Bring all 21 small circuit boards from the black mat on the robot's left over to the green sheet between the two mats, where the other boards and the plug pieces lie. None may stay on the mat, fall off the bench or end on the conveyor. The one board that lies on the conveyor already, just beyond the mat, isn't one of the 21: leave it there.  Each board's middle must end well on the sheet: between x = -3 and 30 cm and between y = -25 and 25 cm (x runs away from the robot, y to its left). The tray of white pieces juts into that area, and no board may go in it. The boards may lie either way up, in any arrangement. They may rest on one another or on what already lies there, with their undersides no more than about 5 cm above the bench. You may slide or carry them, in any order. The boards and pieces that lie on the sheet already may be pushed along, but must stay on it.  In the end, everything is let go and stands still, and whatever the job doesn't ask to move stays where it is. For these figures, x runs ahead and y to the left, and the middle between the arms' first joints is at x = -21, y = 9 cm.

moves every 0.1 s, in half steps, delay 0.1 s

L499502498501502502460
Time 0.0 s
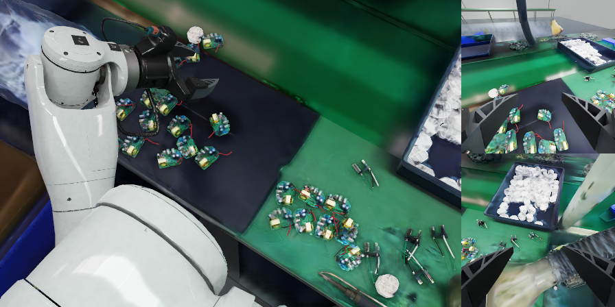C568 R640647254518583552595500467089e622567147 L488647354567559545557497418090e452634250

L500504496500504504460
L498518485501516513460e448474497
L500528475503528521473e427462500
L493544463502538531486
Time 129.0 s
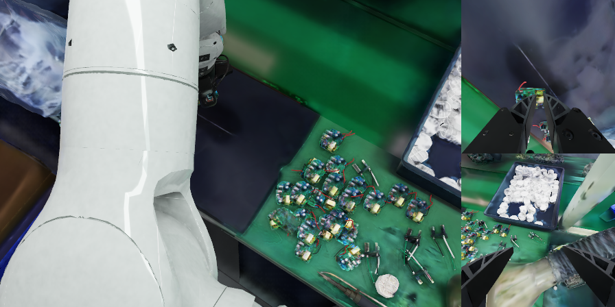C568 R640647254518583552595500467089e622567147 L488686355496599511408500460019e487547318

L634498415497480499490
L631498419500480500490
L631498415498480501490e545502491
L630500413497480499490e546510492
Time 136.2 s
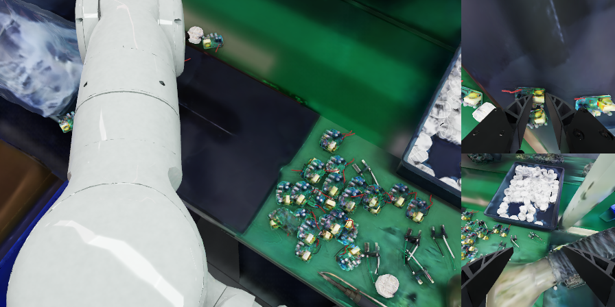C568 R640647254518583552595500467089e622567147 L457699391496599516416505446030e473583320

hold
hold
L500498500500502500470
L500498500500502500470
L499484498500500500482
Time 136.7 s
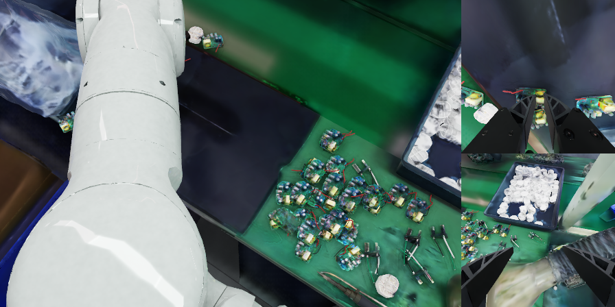C568 R640647254518583552595500467089e622567147 L458699390496599516416505447019e473581320

L500472500500500500482
L510448494500500500482
L520434482
L554436453501498497490
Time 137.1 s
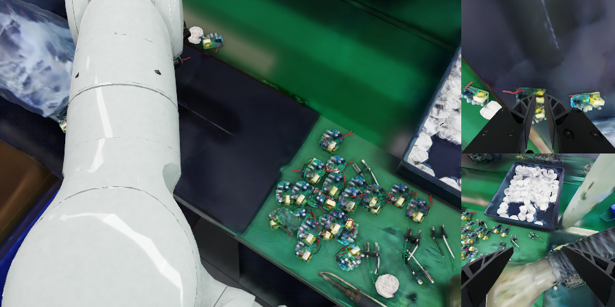C568 R640647254518583552595500467089e622567147 L460691386495599515416504446019e474568321

L580448430
L604468407501498497490
L610482401
L612492393499500498490
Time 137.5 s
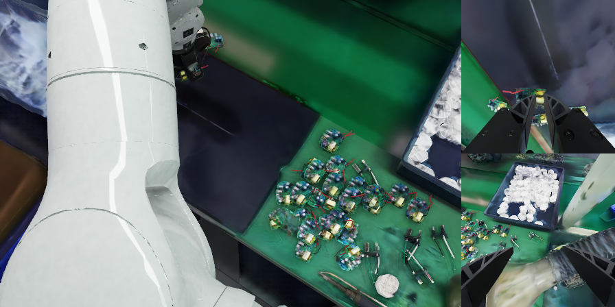C568 R640647254518583552595500467089e622567147 L476686370494599516417504444019e477553320

L611494396501500497490
L610496394501500497490
L608496391499500498490
L609496392499500498490
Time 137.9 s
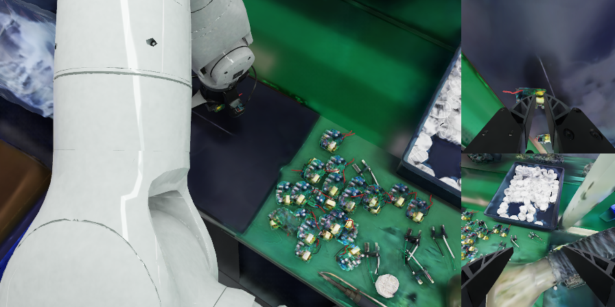C568 R640647254518583552595500467089e622567147 L497686349494598517419505442019e485545318

L609498392499500498490e538496494
L606500392e542506497
L606502387496500498490
L604502388
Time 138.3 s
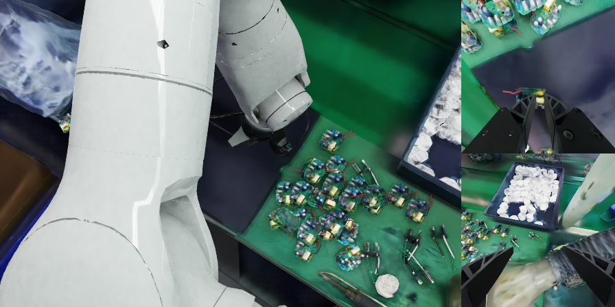C568 R640647254518583552595500467089e622567147 L518685328495598516420506440019e494546317

L604502388497500499490
L604502386
L606502387499500498490
L606502387
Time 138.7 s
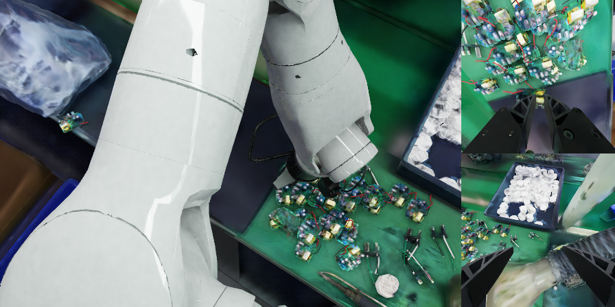C568 R640647254518583552595500467089e622567147 L542685304494599516421505438019e509553314

L606502387499500498490
L602510392
L599516394497500499490e602532436
L576526416e592522432
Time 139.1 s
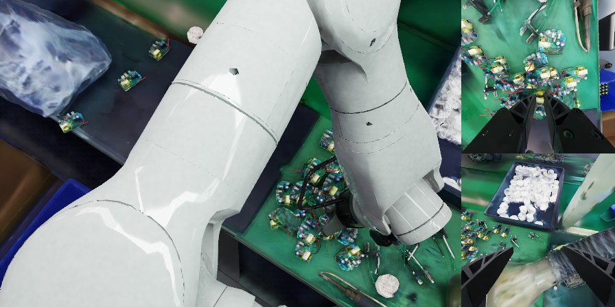C568 R640647254518583552595500467089e622567147 L559687285494599514423504436019e522560308

L558530444
L527534475
L509536488
L500528500e520510479
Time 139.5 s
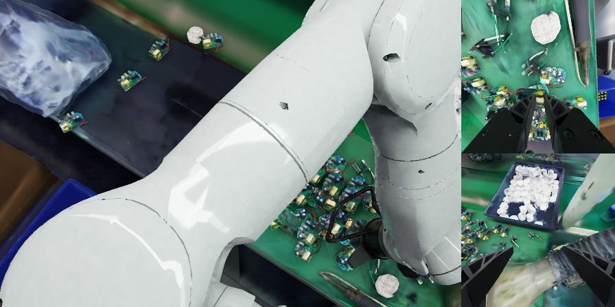C568 R640647254518583552595500467089e622567147 L567693278494599515422505437019e533564300

L498520501e519502480
L500508509
L502502508
L500500504
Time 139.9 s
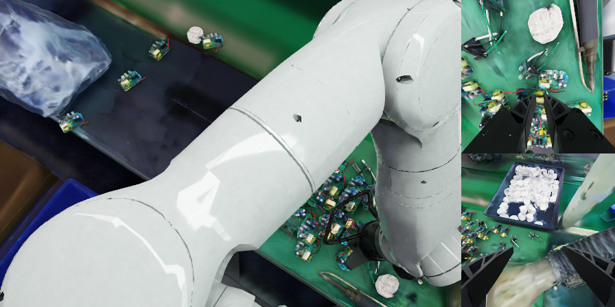C568 R640647254518583552595500467089e622567147 L567695277494599515422505437019e535565298

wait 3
L501500502502500499514
L501500502502500499512
L498494501501500502510
L498488501
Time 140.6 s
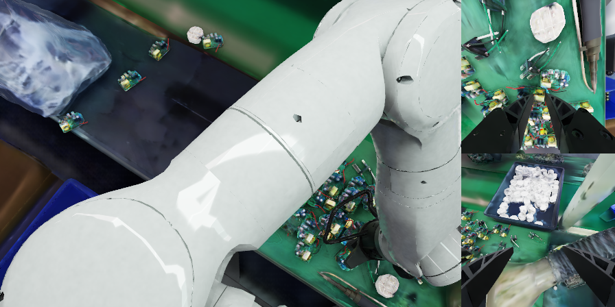C568 R640647254518583552595500467089e622567147 L566695278494599515422505438030e535564298

L487478505
L472470511
L429472533499500498500e465448527
L399478548496502498500e448442538
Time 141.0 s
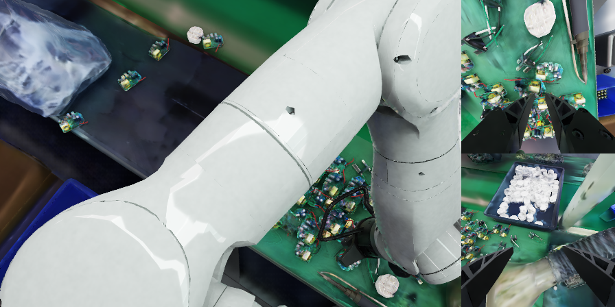C568 R640647254518583552595500467089e622567147 L560691279495599514421505438030e530559301

L366486564
L363494566499500498500
L356498563497502499500
L354496562497500502500
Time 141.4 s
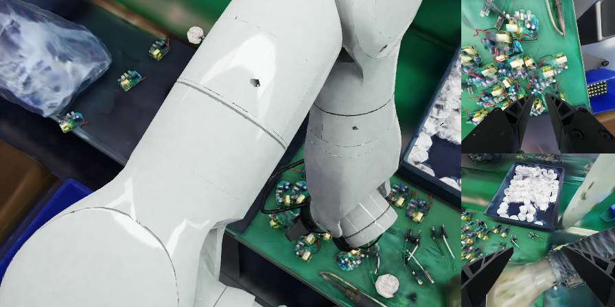C568 R640647254518583552595500467089e622567147 L533689291497599512419505441030e517551309

L354496562498500501500
L356498563497500499500
L355498561
L355498564498500501500
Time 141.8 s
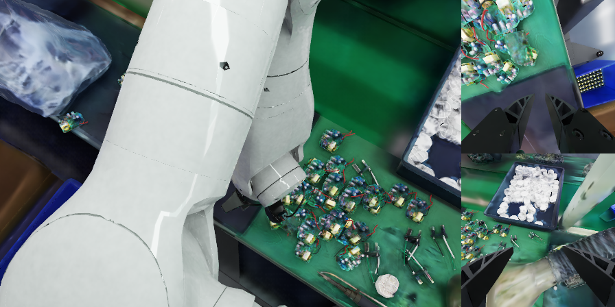C568 R640647254518583552595500467089e622567147 L504689303497600509418503443030e503546314

L354498562497500499500e426488515
L353498565500500500500e426494515
L355498564500500500500
L356500563497500499500
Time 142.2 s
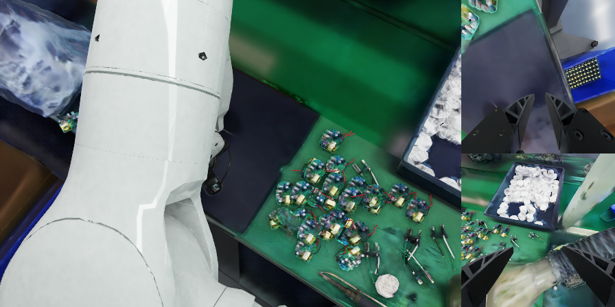C568 R640647254518583552595500467089e622567147 L472689316499600506417502445030e488545317

L355500564
L352500563498500501500
L352500559498502501500
L351500561498502501500
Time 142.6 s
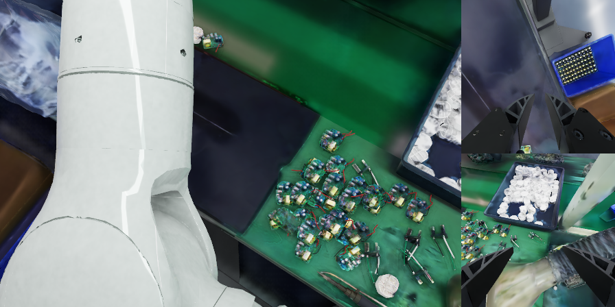C568 R640647254518583552595500467089e622567147 L447689327499600504416502446030e478549319

L351502557
L350504560498502501500
L352506556
L352508556498502501500e400568478
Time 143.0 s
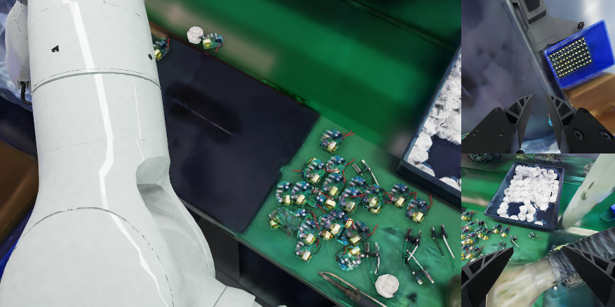C568 R640647254518583552595500467089e622567147 L419689339500600502415501448030e463559318

L375510543e409568473
L397510537500500500500
L441510517
L468506504
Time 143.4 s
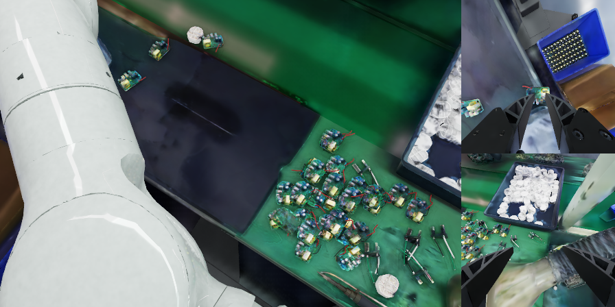C568 R640647254518583552595500467089e622567147 L399690347500600500414500449030e450570314

L492504498
hold
hold
hold
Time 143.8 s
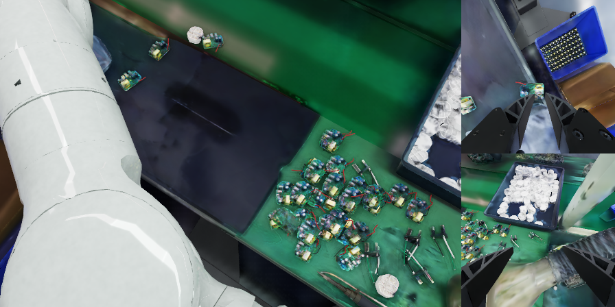C568 R640647254518583552595500467089e622567147 L398691347500600500414500449030e448573313

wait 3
L500516500
L500530500500498500500
L498538497
L497540495
L497528495
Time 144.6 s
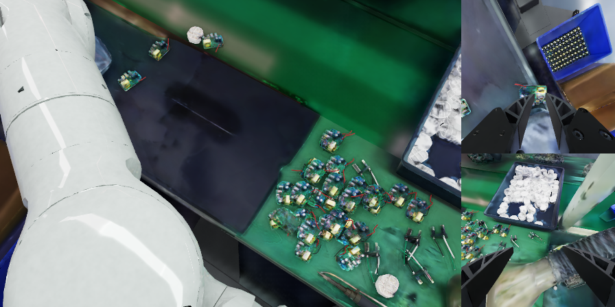C568 R640647254518583552595500467089e622567147 L399698348501600501415501448030e447578312

L496516493
L498506497
hold
hold
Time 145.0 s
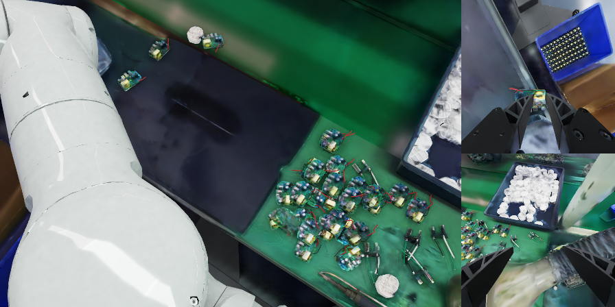C568 R640647254518583552595500467089e622567147 L398699347500600500415500448030e447581312

hold
L501500502500500500471
L499500503500500500471
L501486502500500500483
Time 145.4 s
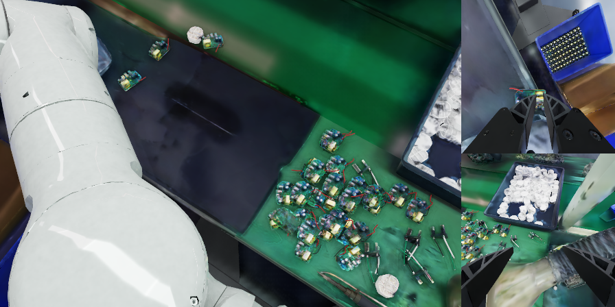C568 R640647254518583552595500467089e622567147 L398699347500600500415500448018e447579312

L500472500500500500483
L518450499500498500483
L536436498
L588442494503494498490
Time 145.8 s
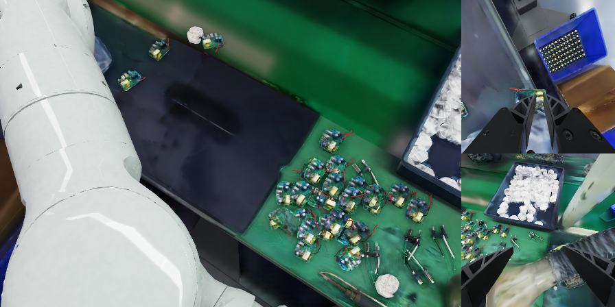C568 R640647254518583552595500467089e622567147 L400691344499600499415499447018e451570314

L625452489503492498490
L654470480501492497490
L659486477502494499490
L663494468501492497490
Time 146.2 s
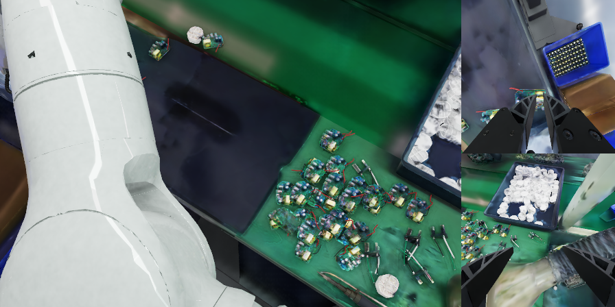C568 R640647254518583552595500467089e622567147 L427686339499600500419499441018e465553318

L665496467501492497490e567446497
L662496466499494498490e560452492
L665496467498494497490
L662496466499492498490
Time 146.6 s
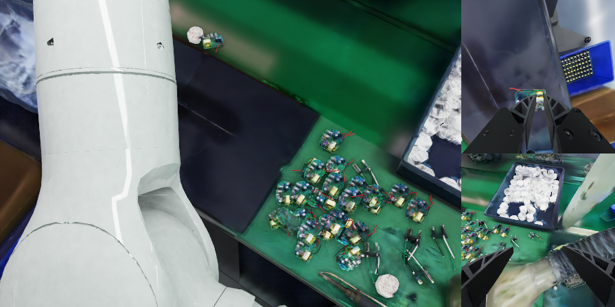C568 R640647254518583552595500467089e622567147 L458686332499600500423499436018e479544317

L661498464501492497490
L661498464501494497490
L660498462499494498490
L660498462499494498490
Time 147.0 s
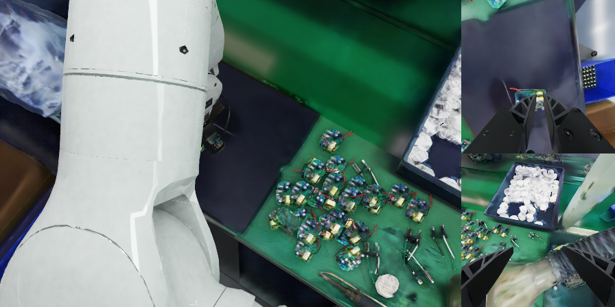C568 R640647254518583552595500467089e622567147 L490685325500600501429500430018e491540315

L659500461499494498490
L658500459499494498490
L659500461499494498490e557518491
L659502461499494498490e559526490
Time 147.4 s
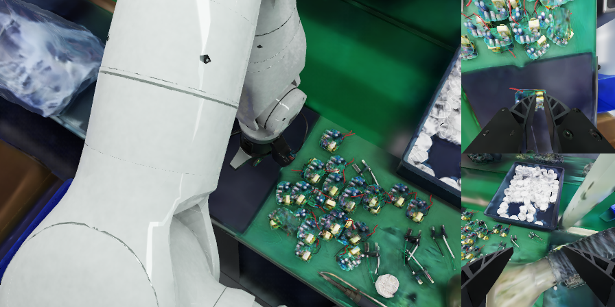C568 R640647254518583552595500467089e622567147 L521685318499600501433500425018e504542313

L659502461499494498490
L659502461499494498490
L659502461499494498490
L660502458499492498490
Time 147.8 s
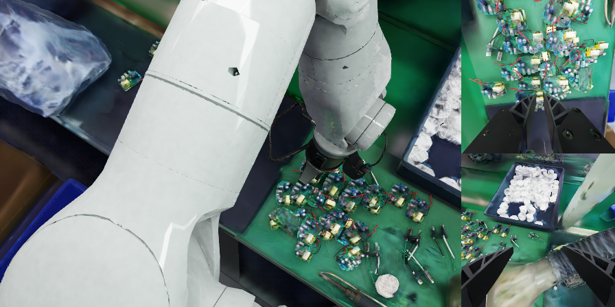C568 R640647254518583552595500467089e622567147 L553685311500600500439500421018e517548308

L660504458500492500490
L656510458499494498490
L651516458501494497490
L614528466
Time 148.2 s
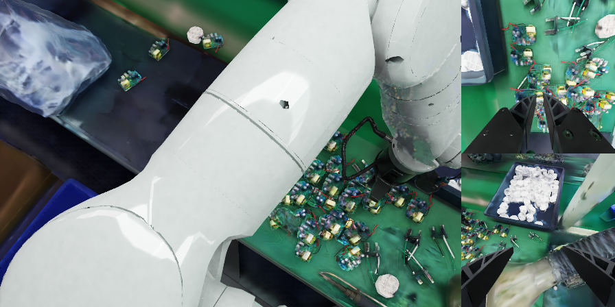C568 R640647254518583552595500467089e622567147 L583686305500600501444500417018e531559300

L584536471499498498490e535580469
L540540485e512568489
L516540488
L501530493
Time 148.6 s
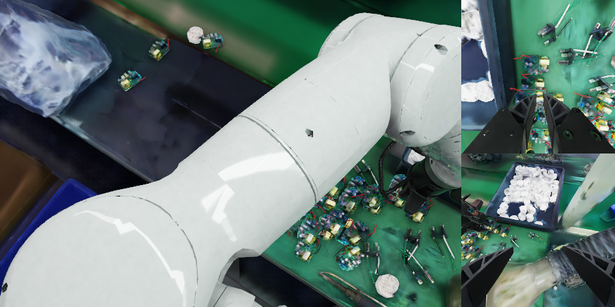C568 R640647254518583552595500467089e622567147 L594693301500600500445500417018e537570295

L501522497
L500512500
L500504500e494510506
Le494508506
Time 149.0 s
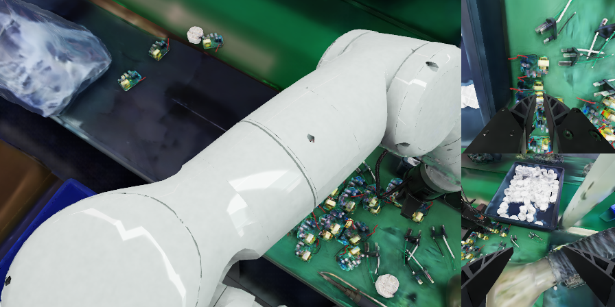C568 R640647254518583552595500467089e622567147 L594695301500600501444501417018e537574295

hold
hold
hold
L498500501500498500514
L498500501500498500513
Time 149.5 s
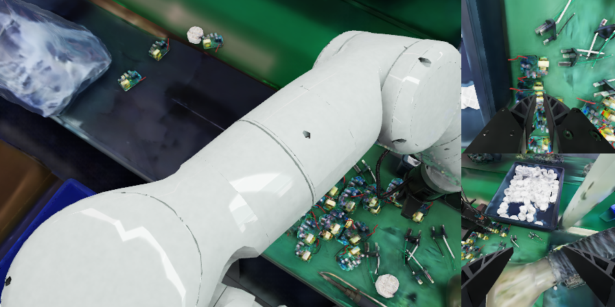C568 R640647254518583552595500467089e622567147 L594695301500600500445500416019e537574296

L500494500500500500511
L500488500
L486476508
L472470516e471470535
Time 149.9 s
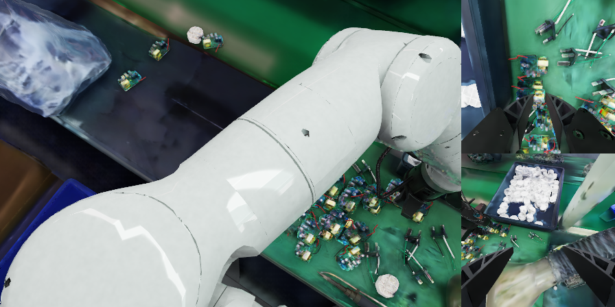C568 R640647254518583552595500467089e622567147 L593693300500600500445500417030e534572298

L432472538501502502500e448458555
L401478552501504502500
L376486565503504501500
L367492570503504501500
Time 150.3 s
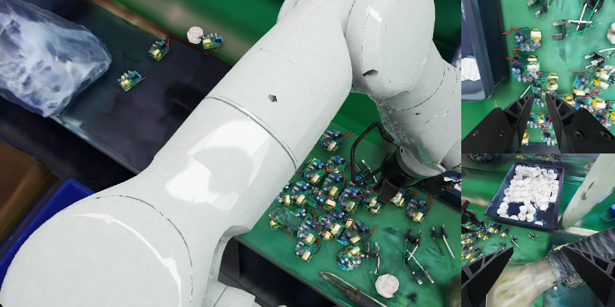C568 R640647254518583552595500467089e622567147 L575690309499600501442500419030e524564307

L359494572502504503500
L361494572502504503500
L363496571503504501500
L362496569503504501500
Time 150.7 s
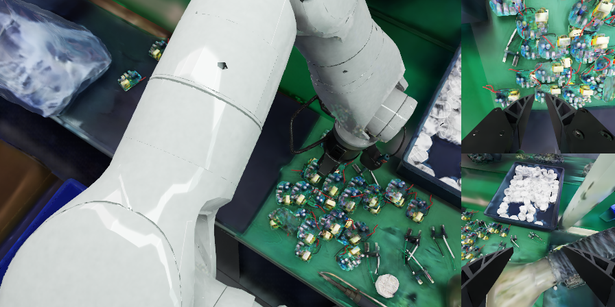C568 R640647254518583552595500467089e622567147 L548689322498600502438500422030e508556315

L359496568502504503500
L362496569504504502500
L361498567
L361498567501502502500
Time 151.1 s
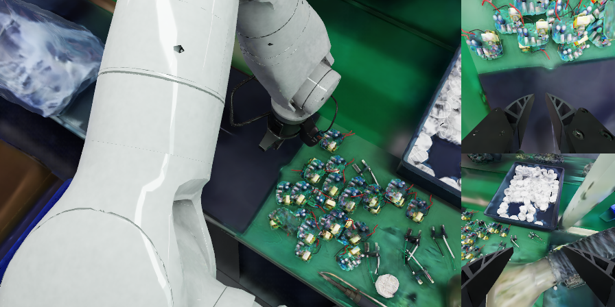C568 R640647254518583552595500467089e622567147 L520689336497600503435500424030e493551318

L362498569502504503500
L362496569504504502500
L362496569504502502500e427500500
L360498570504502502500e428508499
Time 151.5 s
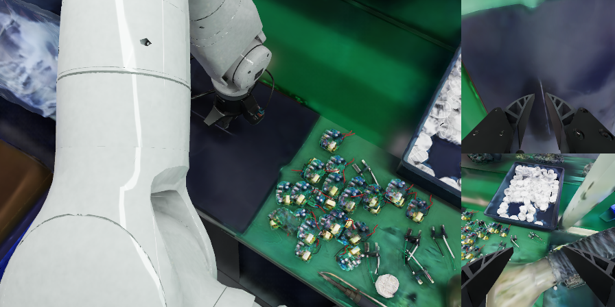C568 R640647254518583552595500467089e622567147 L492689349495600504431500427030e479550319

L362500569503502501500
L359500568504504502500
L358500566
L359502564502504503500
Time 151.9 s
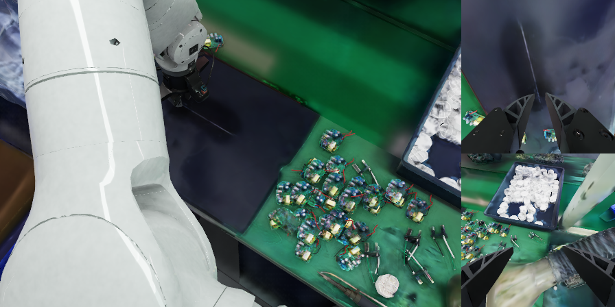C568 R640647254518583552595500467089e622567147 L465689362495600506428500430030e468554319

L357504565504504502500
L358508562504504502500
L378510548
L403512539502502503500
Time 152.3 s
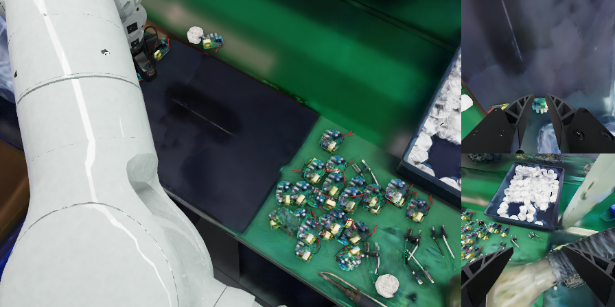C568 R640647254518583552595500467089e622567147 L437689376494600508426501433030e460565318

L446512522
L472510507
L496506500
hold
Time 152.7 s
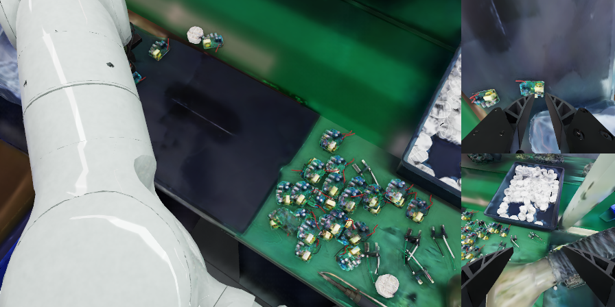C568 R640647254518583552595500467089e622567147 L431691377493599508425500433030e458571318

hold
hold
L503516501
L503530501
L501540497
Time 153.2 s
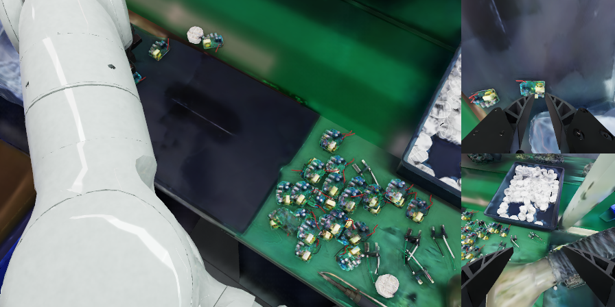C568 R640647254518583552595500467089e622567147 L432693378493599508426501433030e459574318

L502540499
L501530497
L500518496
L502508499
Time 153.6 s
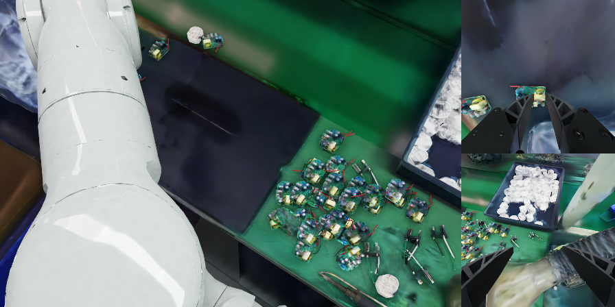C568 R640647254518583552595500467089e622567147 L431699378493599508426500433030e460580317

L505502502
L505500502
hold
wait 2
L500500500500500500470
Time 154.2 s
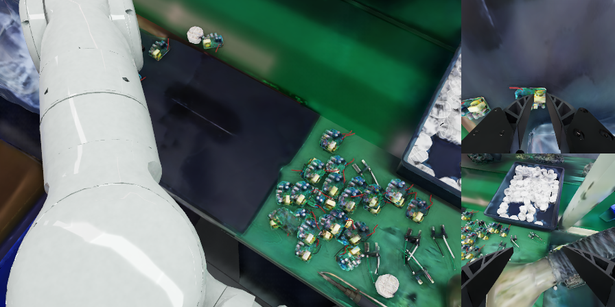C568 R640647254518583552595500467089e622567147 L432699378493599508426501433024e460580317

L500500500500500500470
L500486500500500500483
L500472500500500500483
L513448495500498500483
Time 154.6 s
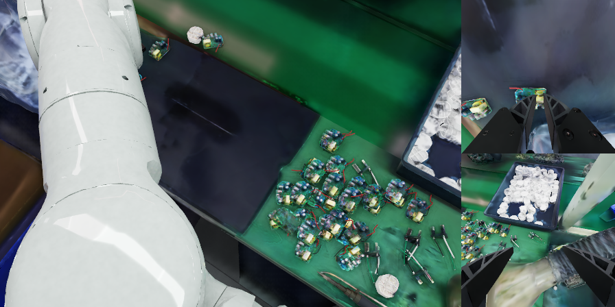C568 R640647254518583552595500467089e622567147 L432697377493599508425500434018e460576318

L526434490
L573440475503496498490
L606452461503494498490
L639470445500496496490
